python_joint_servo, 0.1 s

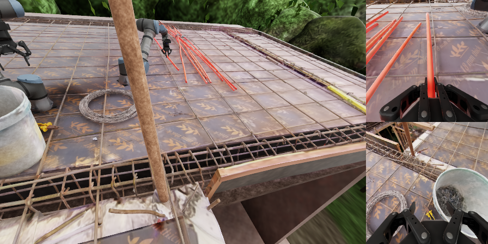R joints -72 -53 -111 -77 83 16, 371 -404 426, 49 2 -87, 0 -100 -2, 88. L joints 31 -139 -55 -111 72 155, -143 1000 86, 56 -30 -77, -48 -88 0, 21. Camera 1401 -472 796, -49 61 -62, 72 68 10
right.servo_j([-1.261, -0.920, -1.941, -1.351, 1.441, 0.275])
right.gripper.move(0.088)
left.servo_j([0.549, -2.421, -0.962, -1.944, 1.251, 2.713])
left.gripper.move(0.021)

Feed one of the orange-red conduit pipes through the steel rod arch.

left.servo_j([0.542, -2.370, -1.054, -1.900, 1.246, 2.706])
left.gripper.move(0.000)
